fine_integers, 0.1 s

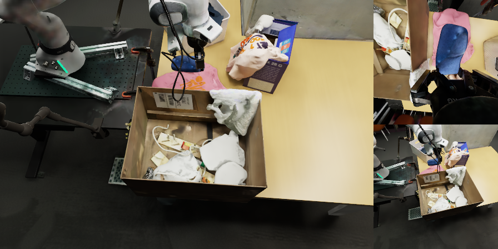R 604 -65 281, 11 -1 -99, -16 99 -2, 57. Camera 621 -731 1046, -5 46 -89, 99 10 0
60418,-6453,28076,-2497,30250,-225,5725

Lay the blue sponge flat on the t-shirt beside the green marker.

61432,-4955,24038,-1535,30468,26,1713
